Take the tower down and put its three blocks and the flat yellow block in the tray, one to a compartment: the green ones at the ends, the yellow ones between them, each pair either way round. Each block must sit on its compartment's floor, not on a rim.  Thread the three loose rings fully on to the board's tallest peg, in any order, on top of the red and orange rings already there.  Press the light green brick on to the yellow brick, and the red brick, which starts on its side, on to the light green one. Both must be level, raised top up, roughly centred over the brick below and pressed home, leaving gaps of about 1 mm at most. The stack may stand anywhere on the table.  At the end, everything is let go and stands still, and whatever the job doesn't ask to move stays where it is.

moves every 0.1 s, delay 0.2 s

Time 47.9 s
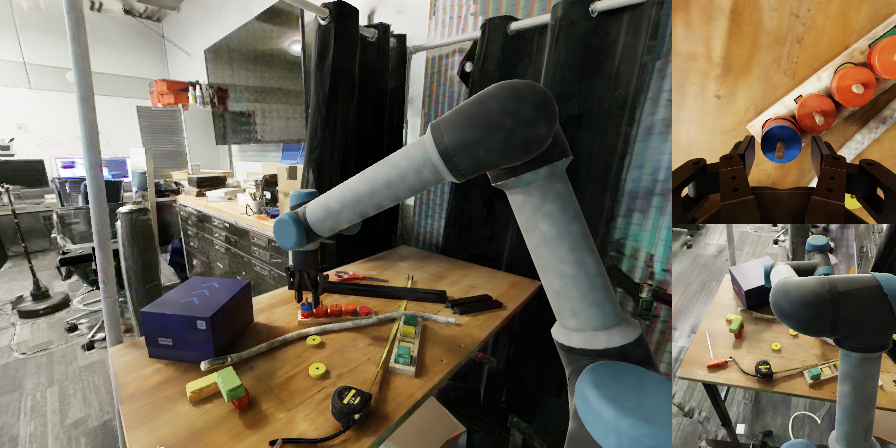C513 R478601439500600500584500446047

R514498442501454500500
R515500440501448501500
R512501451500458500500
R509500463500473501500
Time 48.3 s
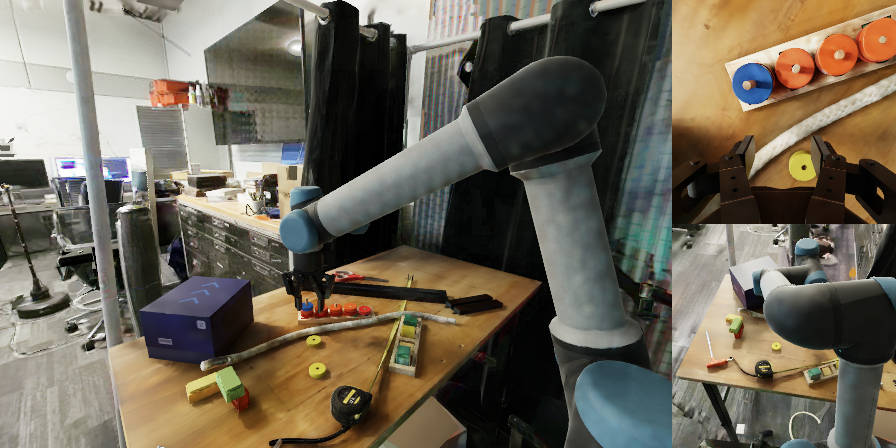C513 R482600421501600500600499493047

R503499485500494500500
R501498497500504501500
R498497504500508500500
R499497502500503501500
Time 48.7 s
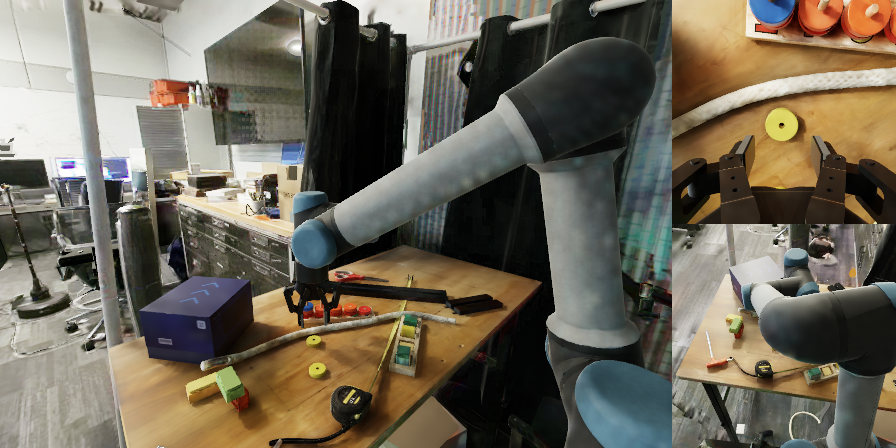C513 R484600413501600500599499512047

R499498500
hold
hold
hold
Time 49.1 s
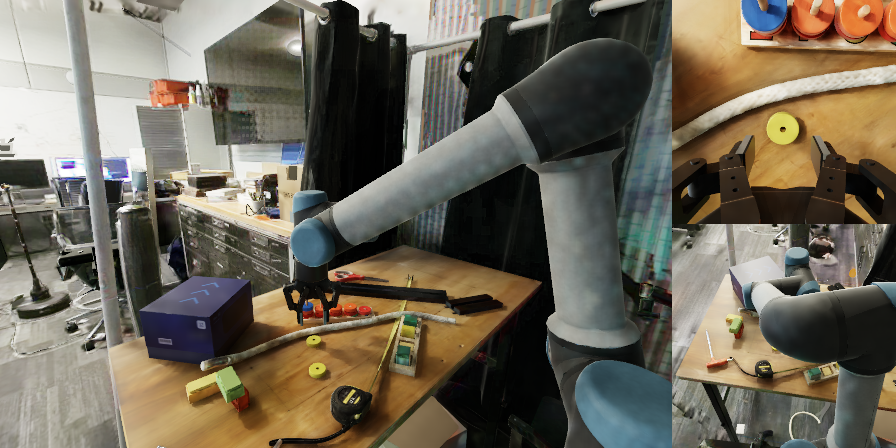C513 R484600413500600500600500509047

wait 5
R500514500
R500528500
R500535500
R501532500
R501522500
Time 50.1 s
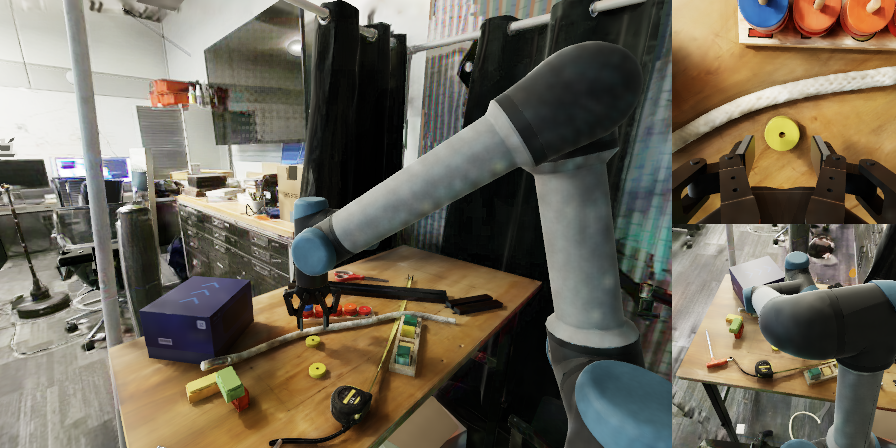C513 R484607413499600500600501509047

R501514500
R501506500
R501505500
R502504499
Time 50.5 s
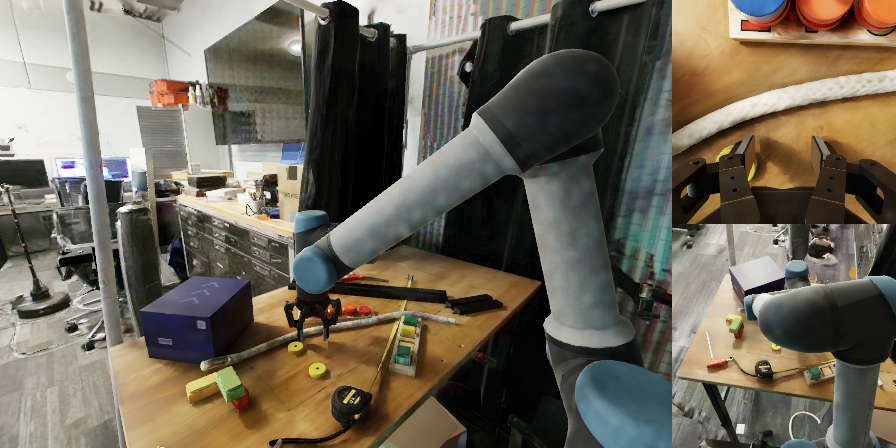C513 R484612413499600500600501509047

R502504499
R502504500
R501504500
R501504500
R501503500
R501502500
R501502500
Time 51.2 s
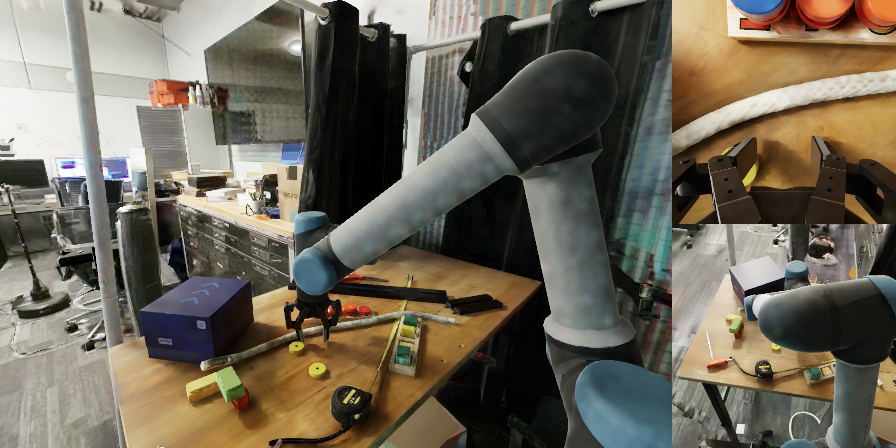C513 R484612413499600500600501509047

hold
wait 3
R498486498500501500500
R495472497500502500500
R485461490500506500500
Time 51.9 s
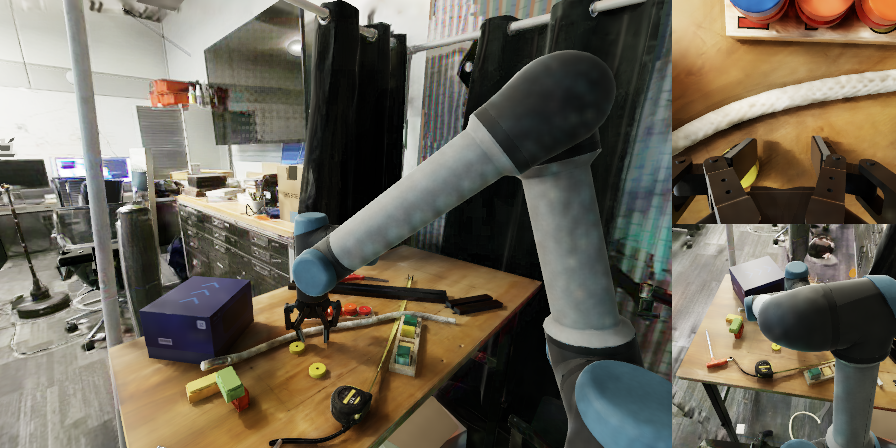C513 R484612413500600500600500509047

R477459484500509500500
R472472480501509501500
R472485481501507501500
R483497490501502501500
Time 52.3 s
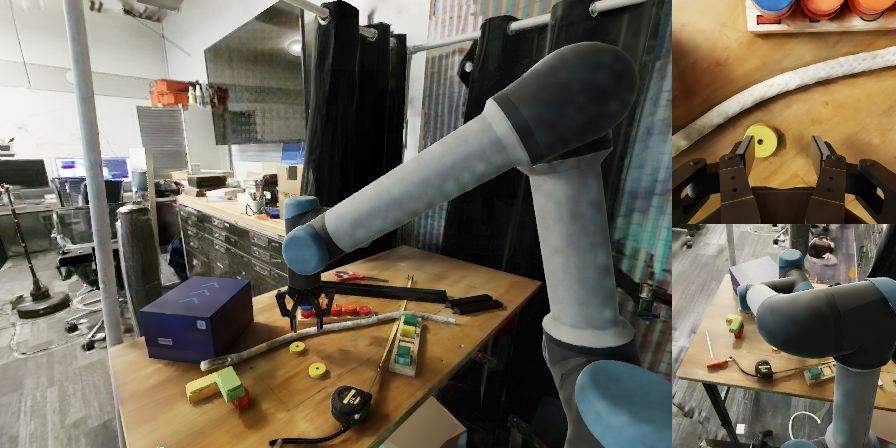C513 R478600408501600499600499500047

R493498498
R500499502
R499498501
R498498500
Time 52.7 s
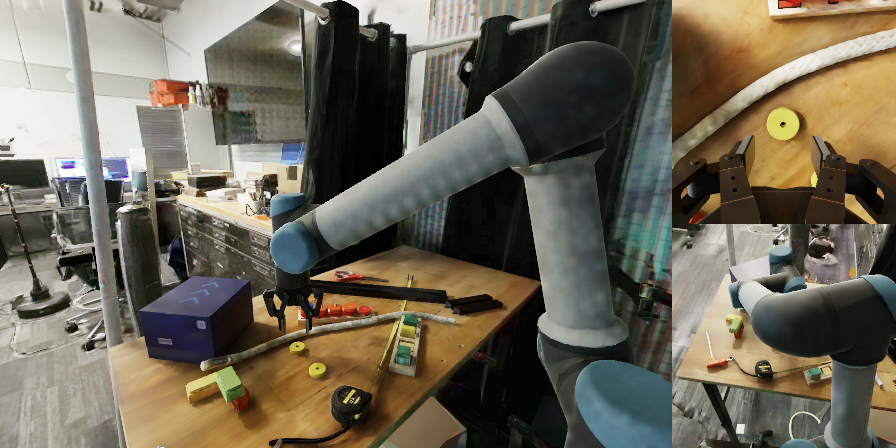C513 R475601406501600500600499498047

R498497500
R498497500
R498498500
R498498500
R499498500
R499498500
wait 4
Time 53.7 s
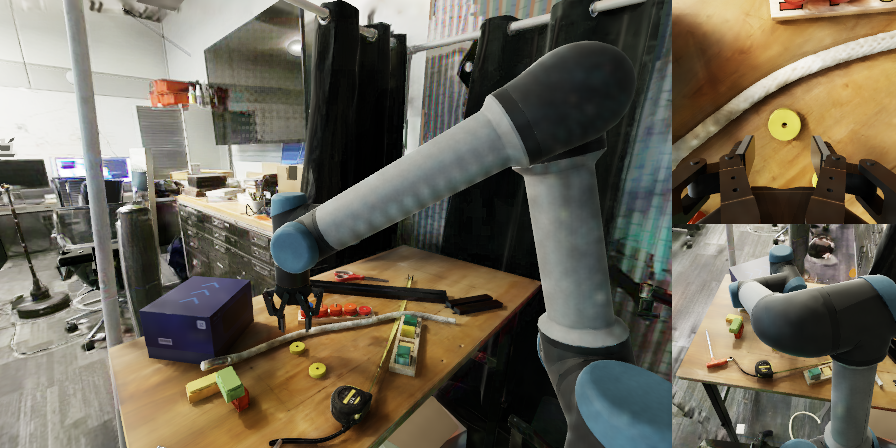C513 R474600406501600500600499498047

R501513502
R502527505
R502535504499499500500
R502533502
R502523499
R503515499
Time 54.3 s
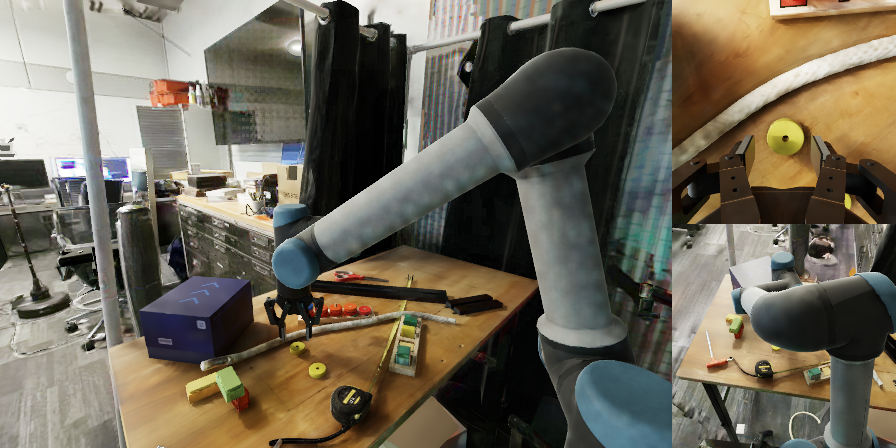C513 R474609407500600500600500499047

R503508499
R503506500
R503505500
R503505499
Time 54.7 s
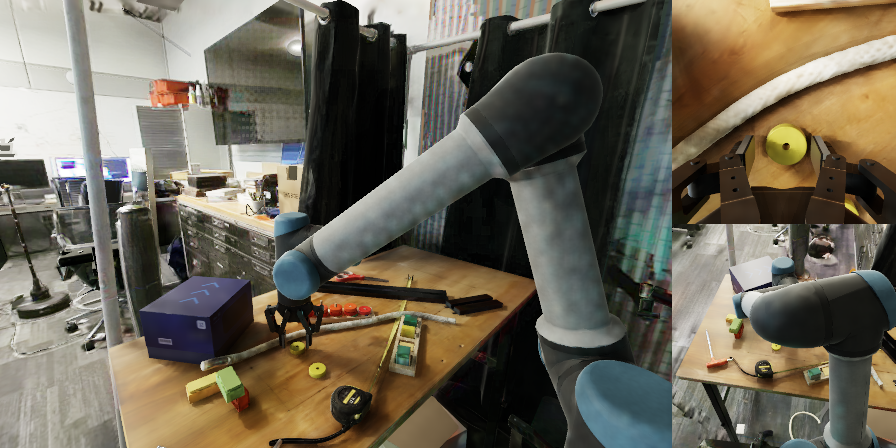C513 R474612407499600500600501499047

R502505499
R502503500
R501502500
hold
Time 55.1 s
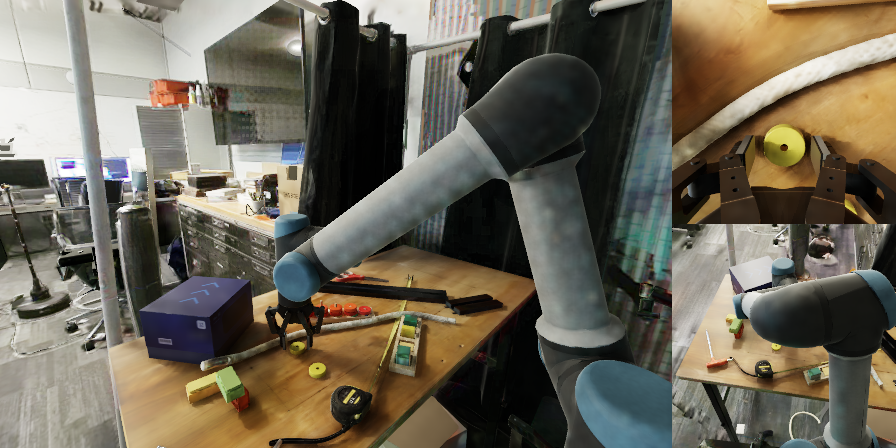C513 R474613407500600500600500499047

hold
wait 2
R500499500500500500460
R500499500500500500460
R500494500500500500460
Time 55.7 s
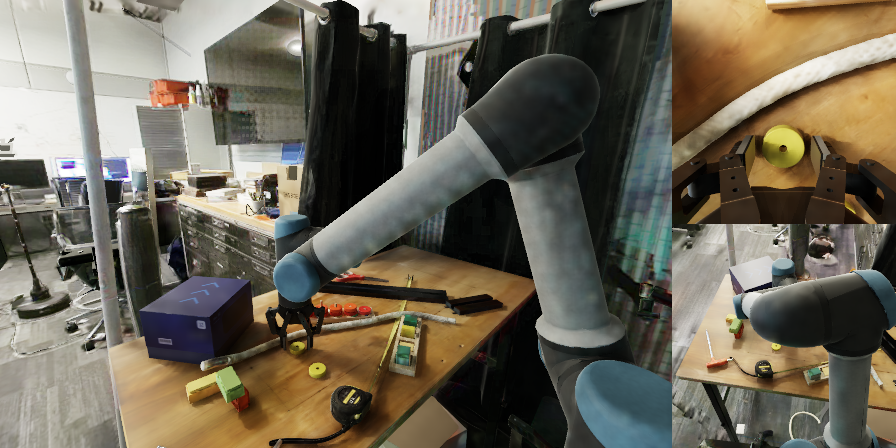C513 R475613407500600500600500499046

R500489500501500500467
R500476506501504501467
R499466512501508501467
R500454535500521501490
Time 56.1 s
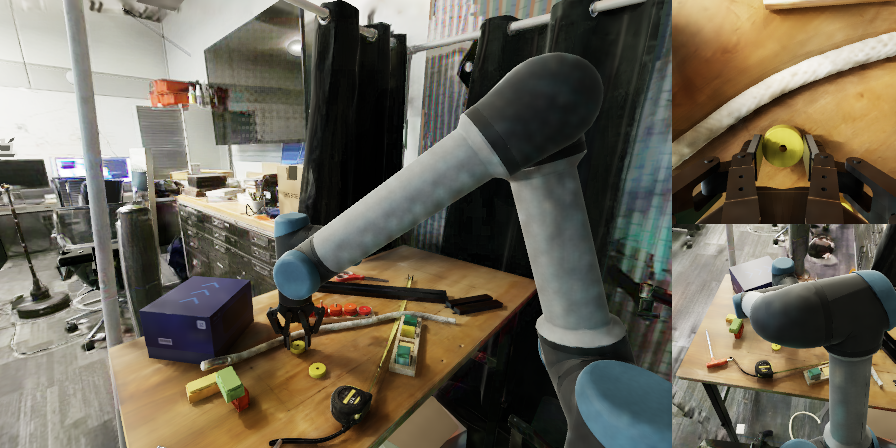C513 R475610407501600500600499498033

R502450553500531501490
R503457571500539501490
R504471573500539501490
R503487562500529500490
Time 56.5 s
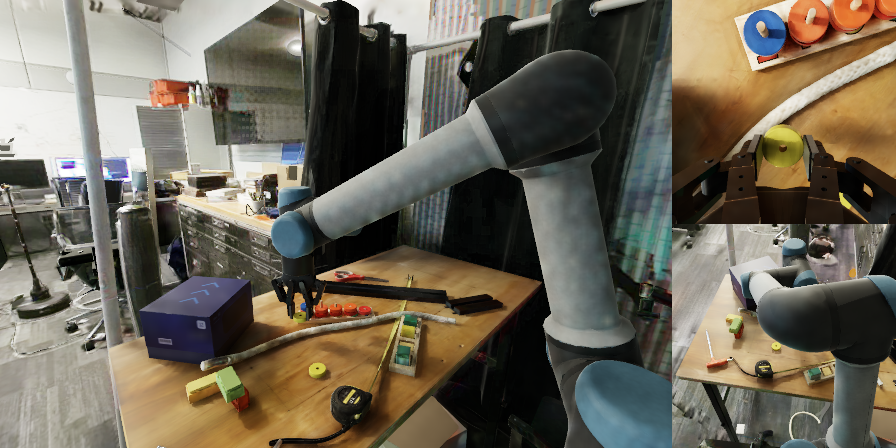C513 R477594423500600500594500465033

R503495548500519500490
R501505524500505500490
R500510511501498500490
R499508498501495500490
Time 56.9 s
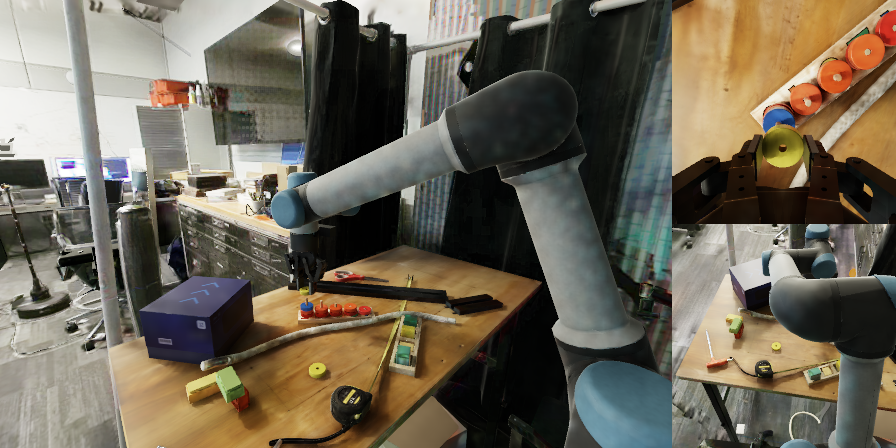C513 R478592442500600499580499440033

R499504495
R499501496
R499499498
R499497500
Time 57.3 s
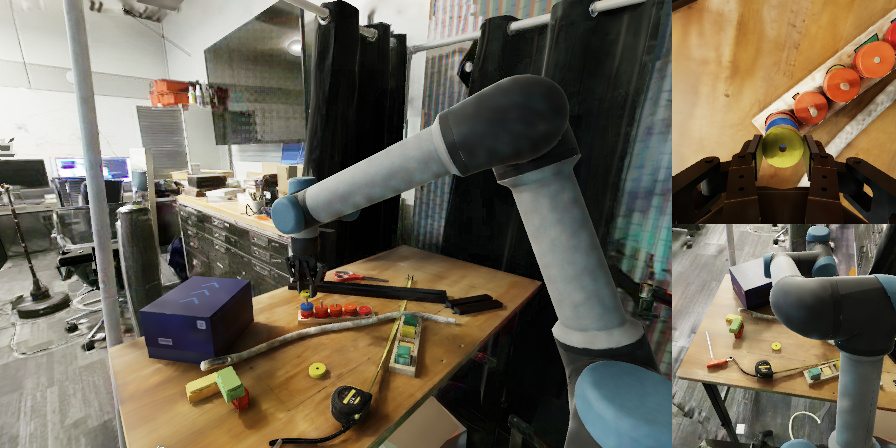C513 R478595441501600500582499443033

R499497500
R499497501
R499497501
R499497501
R500498500
R500498500
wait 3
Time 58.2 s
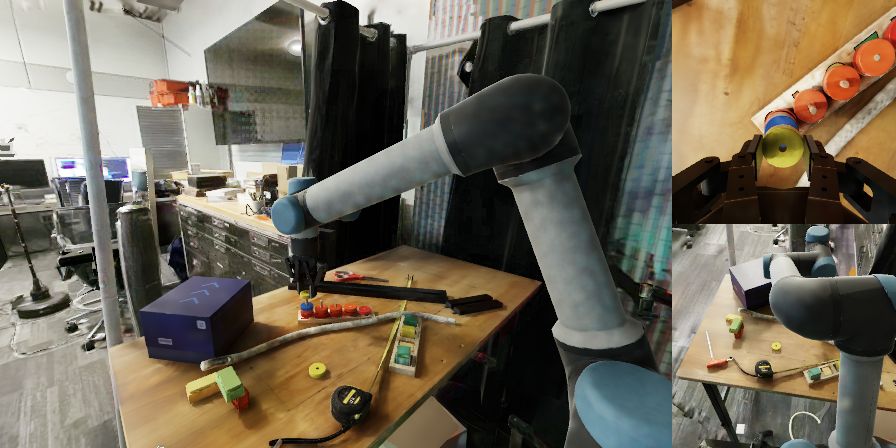C513 R478595441500600500582500443033

R500500500
R500501500
R499502500
R500503500
R500505500
R500505500
R501505500
R501506500
R501506500
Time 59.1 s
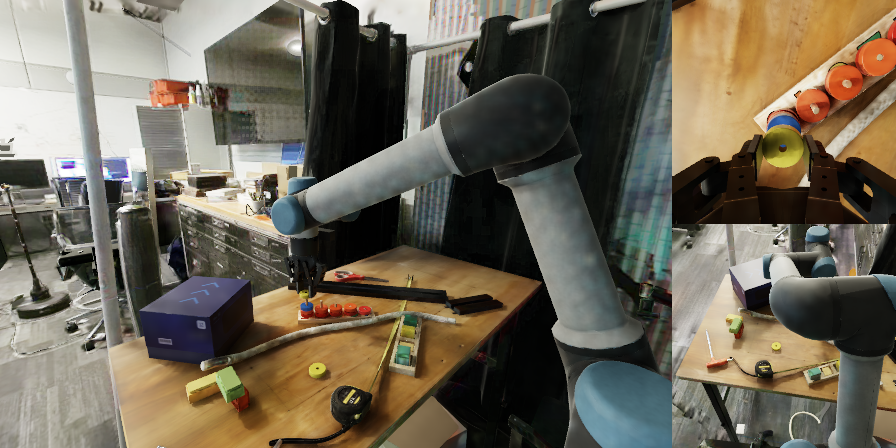C513 R477595441500600500582500443033

R501506500
R501506500
R501507500
R501505499
R501504499
R501503500
R501503500
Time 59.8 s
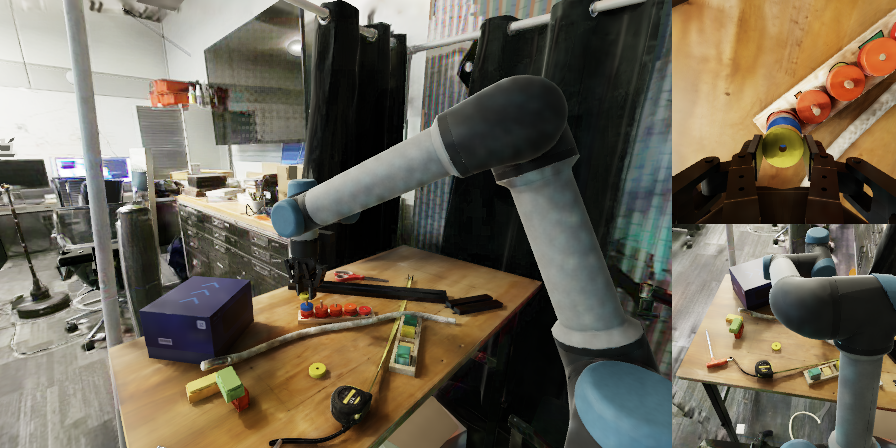C513 R477597441500600500582500443033

R501503500
R501503500
R501503500
R501503500
R500503500
R500504500
R500504500
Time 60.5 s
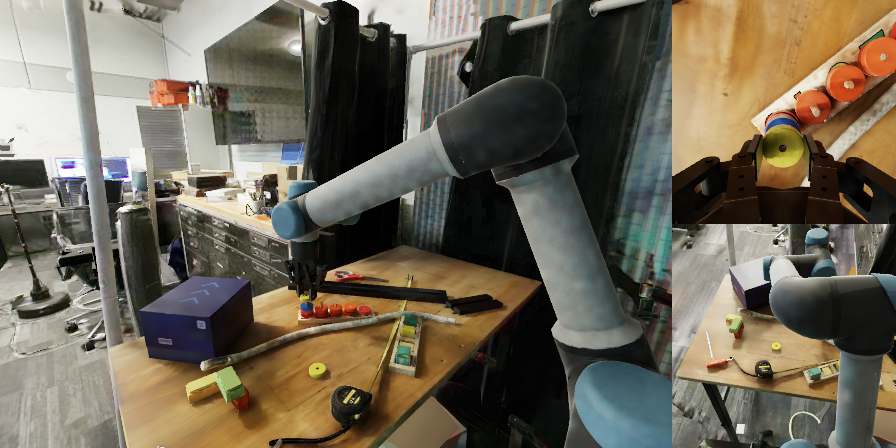C513 R478597441500600500582500443033

R500503500
R500503500
R501504500
R501504500
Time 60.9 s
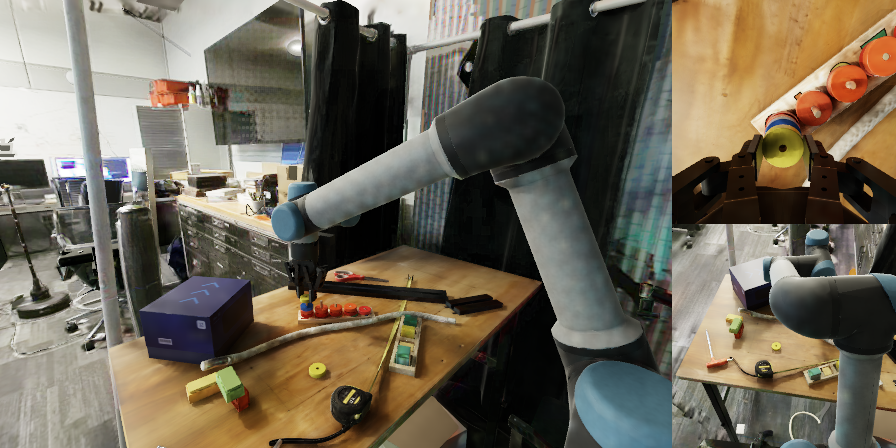C513 R478598441500600500582500443033

R500504500
R500503500
R500503500
R501503500
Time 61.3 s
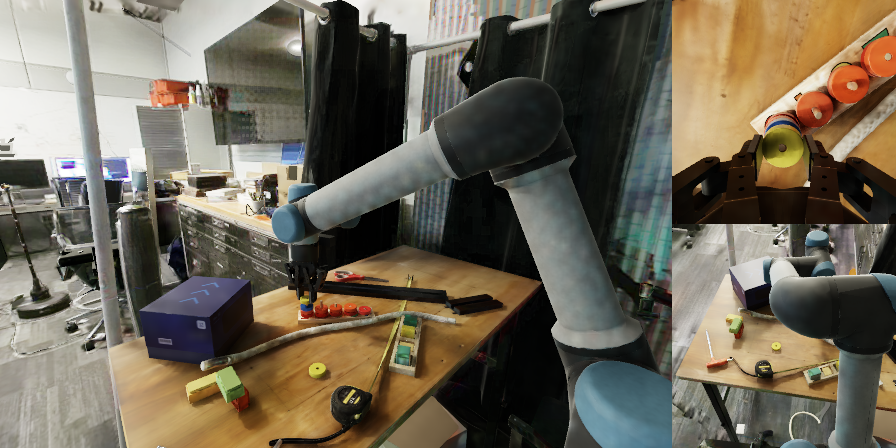C513 R478599441500600500582500443033

R500503500
R500503500
R500504500
R500504500
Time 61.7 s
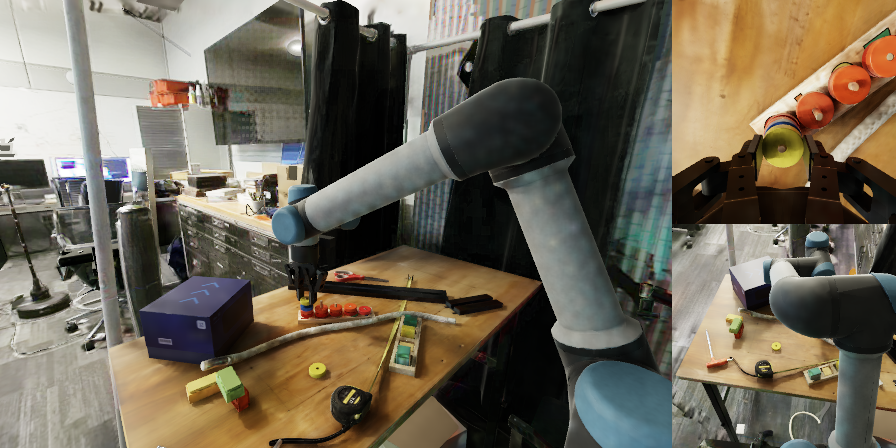C513 R478600441500600500582500443033

R500503499
R500502499
hold
hold
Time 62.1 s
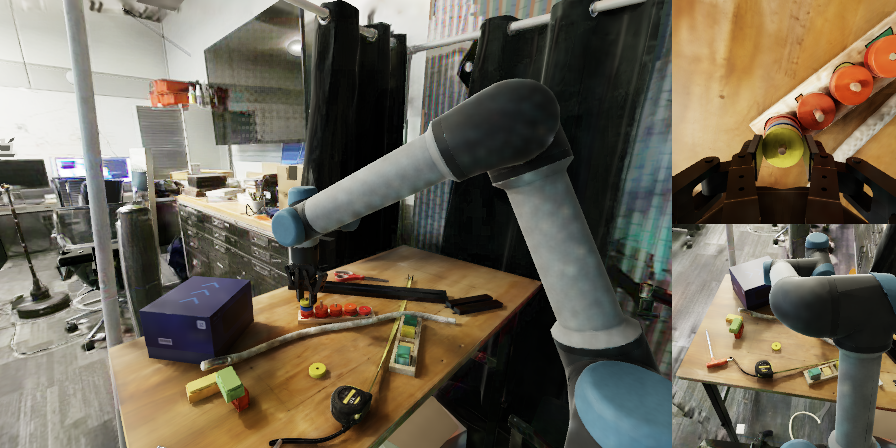C513 R478601441500600500582500443033

hold
R500497500500500500514
R500493500500500500514
R501485496500500500514
R501478492500500501510
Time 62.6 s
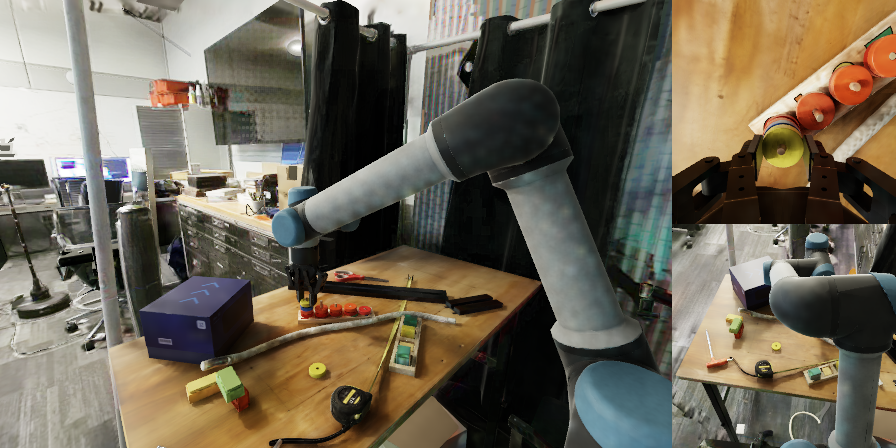C513 R478601441501600500582499443038

R505479474
R508484457
R513492435500501501500
R514496425500502501500
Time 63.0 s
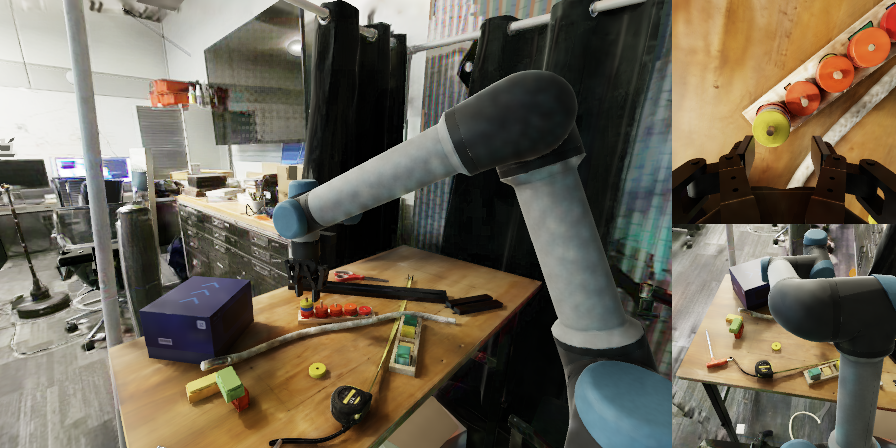C513 R480596432501600499582499443047

R515501423501503501500
R514503427
R512504435501502501500
R511505439
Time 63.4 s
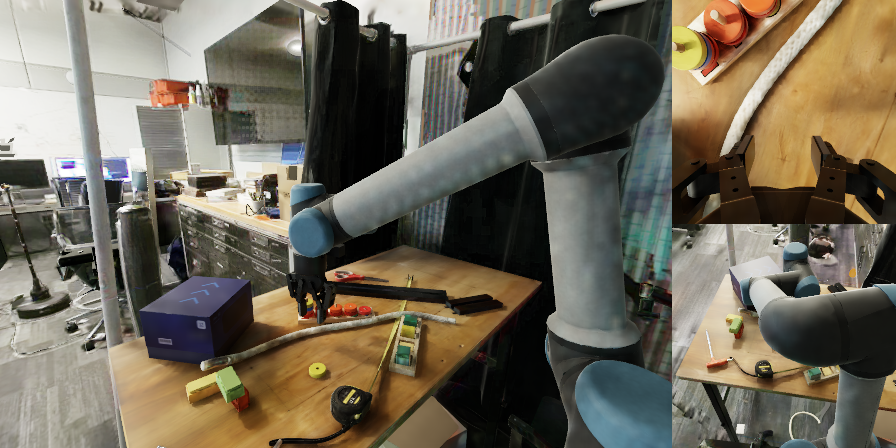C513 R485597405501600500581500441047

R508505457
R506505471
R501502491
R499500501
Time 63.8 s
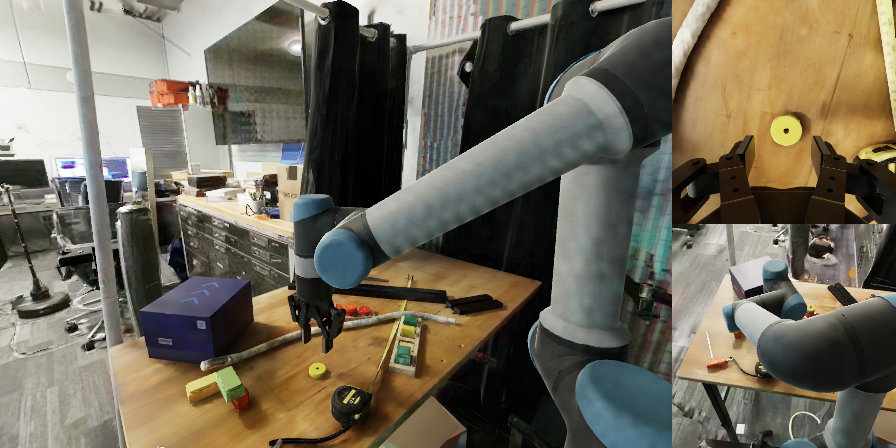C513 R488600388500600500580500440047

R498498505
R499497503
R498497500
R498497500
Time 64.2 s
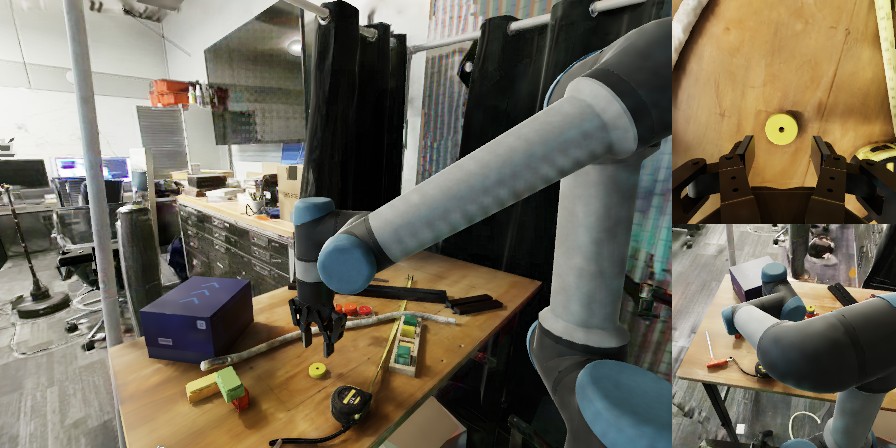C513 R488600388500600500580500440047

R498497500
R498497501
R499498500
R499498500
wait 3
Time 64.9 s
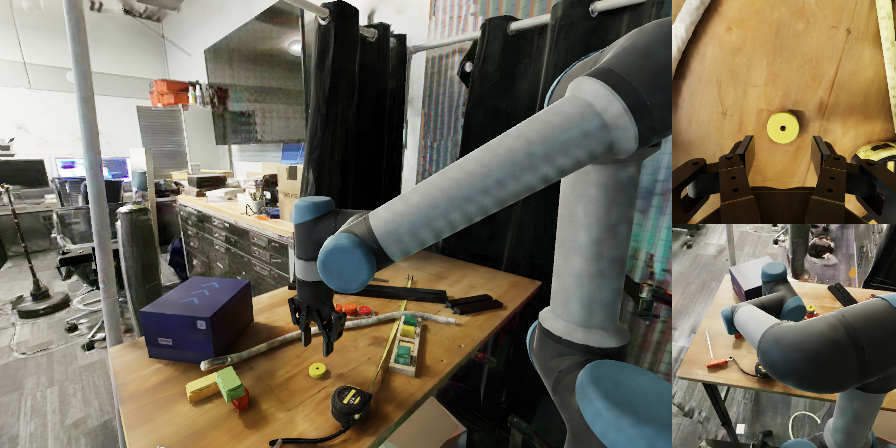C513 R487600388500600500580500440047

hold
R500514500
R500528500
R501535500
R501532500
R502522500
R502514500
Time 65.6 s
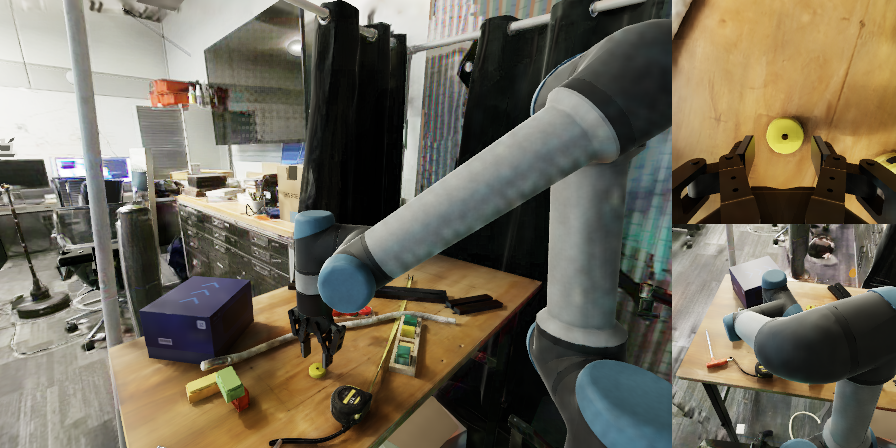C513 R487609388499600501580501440047

R503506499
R503505499
R503504500
R502504500
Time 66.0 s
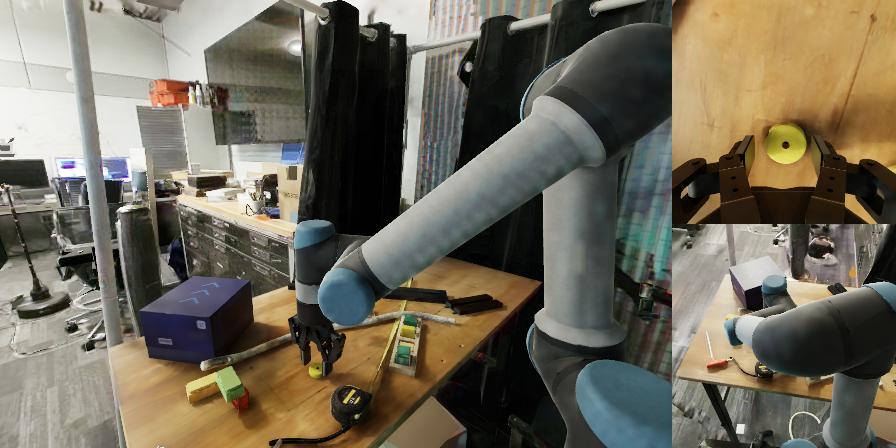C513 R487612388499600501580501440047

R502504500
R501502499
hold
hold
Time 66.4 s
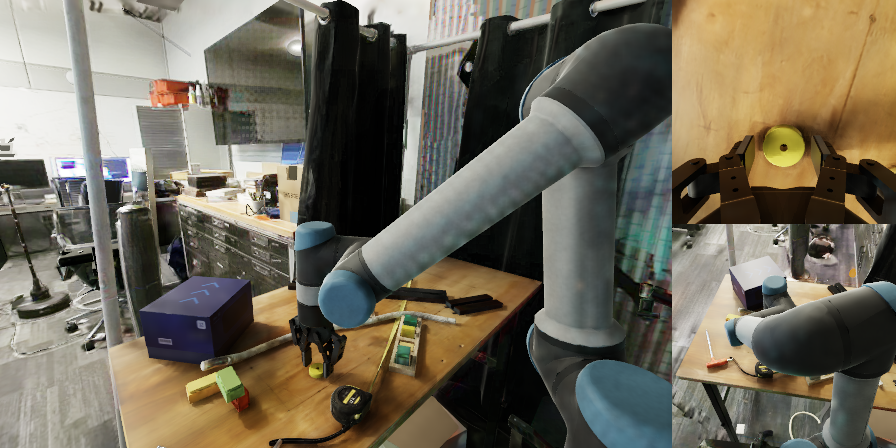C513 R487612388499600500580501440047

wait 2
R500500500500500500460
R500499500500500500460
R500494500500500500460
R500490501500500500467
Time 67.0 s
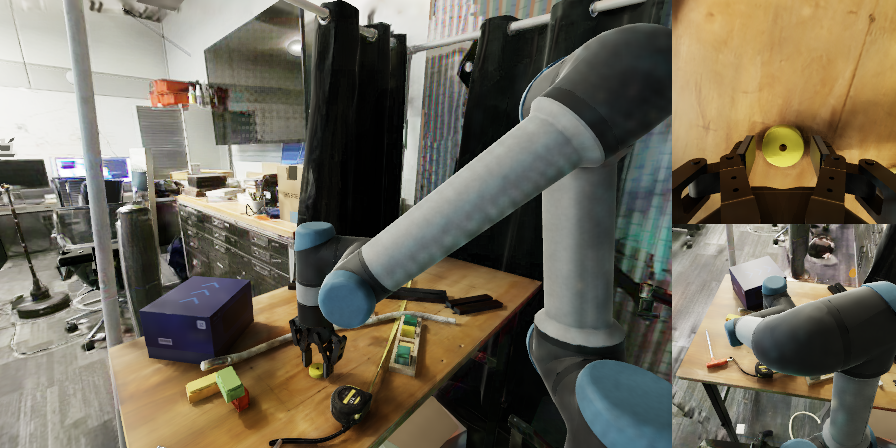C513 R487612388500600500580501440033

R498477509500500500467
R495468517500500500467
R489458542
R485456562500501501490
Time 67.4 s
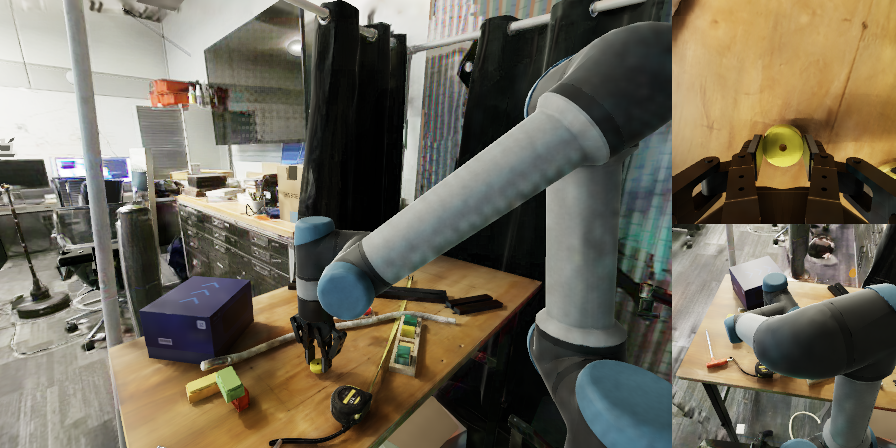C513 R488607390501600500580499440033

R482464580
R482475582500502501490
R483485579
R484488575501502501490
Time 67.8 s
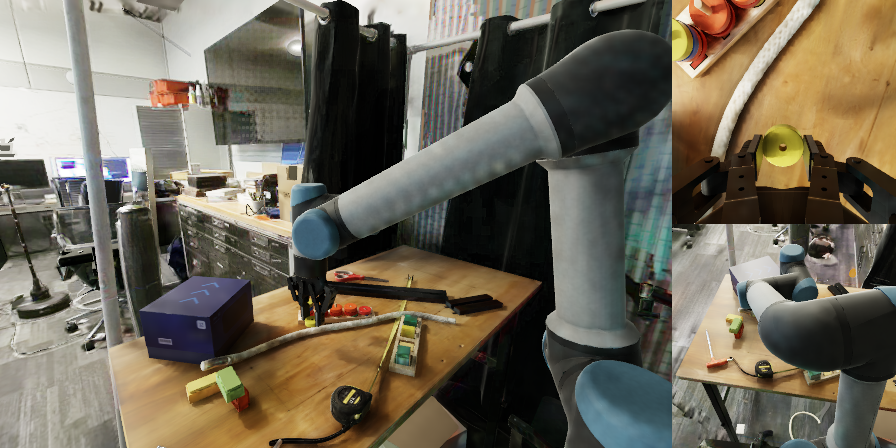C513 R483594416500600500579500439033

R487494561
R489498551
R494504528
R497508513
